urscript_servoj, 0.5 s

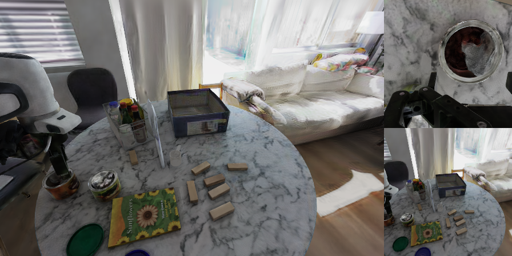R joints 5 -4 6 -158 5 151 25, 364 74 82, -9 2 -100, 32 95 -1, 88. Camera 296 -466 504, 67 47 -57, 57 -82 1
servoj([0.0920, -0.0739, 0.1005, -2.7574, 0.0837, 2.6287, 0.4281])
rq_move(1)

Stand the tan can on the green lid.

servoj([0.0985, 0.0222, 0.1058, -2.7831, 0.0689, 2.7665, 0.4445])
rq_move(0)
